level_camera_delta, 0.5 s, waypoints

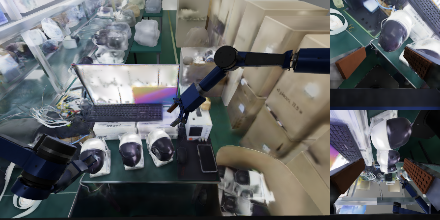R 26 513 466, -61 79 -8, 16 2 -99, 73. L -315 591 266, -21 85 49, 70 -22 68, 74. Base. Camera 803, 0 70 71, 100 0 0

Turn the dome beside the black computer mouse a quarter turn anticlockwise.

done
